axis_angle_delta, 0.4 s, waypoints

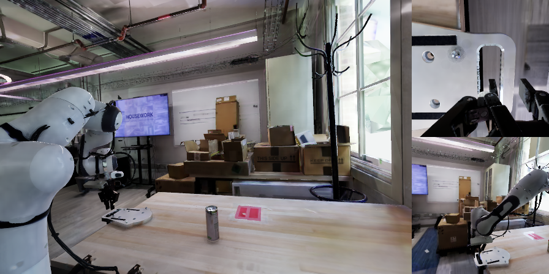R 577 367 53, -1 -1 -100, 1 100 -1, 32. Camera -212 -494 472, 95 30 -4, 30 -95 -6

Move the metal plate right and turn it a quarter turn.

position: 0.1 0.2 -4.2; rotation: 0.62 -0.79 0.02 0.5; gripper: 3.2
